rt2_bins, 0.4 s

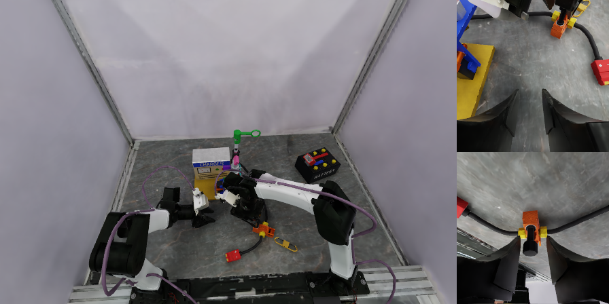R 225 -41 74, 0 2 -100, 87 -49 -1, 39. L 259 126 59, 13 -94 -32, -99 -14 2, 36. Camera -123 67 893, 65 -2 -76, -5 -100 -2

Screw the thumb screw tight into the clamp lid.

0 127 126 127 127 128 222 136 128 128 128 128 128 128 149
